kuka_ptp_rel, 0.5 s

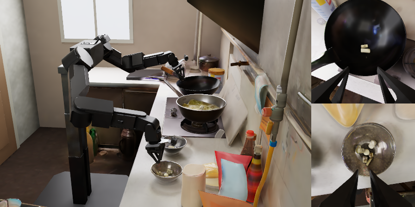R joints -38 59 52 -82 -74 -27 64, 443 -460 77, 19 -4 -98, -19 -98 1, 27. L joints 37 -53 -23 84 51 27 -74, 517 500 226, 51 18 -84, 32 -95 -1, 68. Camera 567 -1764 830, -10 93 -34, 99 11 0

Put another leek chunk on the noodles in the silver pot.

R: PTP_REL {A1 0.20, A2 -0.22, A3 -0.09, A4 0.28, A5 0.07, A6 0.15, A7 -0.23}
R: GRIP(27.0)
L: GRIP(69.0)
